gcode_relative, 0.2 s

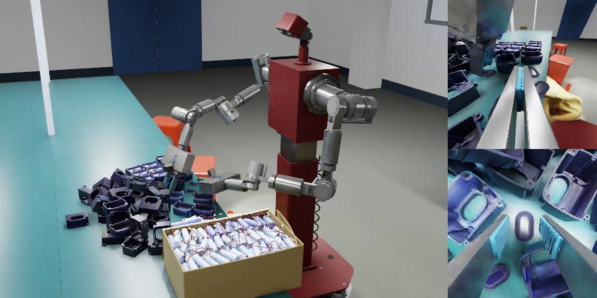R 561 -54 29, 40 15 -90, 35 -94 0, 40. L 435 -8 60, 36 -90 -24, -93 -37 0, 0. Camera 943 1681 840, -32 -88 -34, -94 34 0

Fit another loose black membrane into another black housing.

T1 G91 G1 X0.4 Y-1.3 Z-6.9 A0.0 B0.0 C0.0 S39.1
T2 G91 G1 X0.3 Y0.0 Z0.3
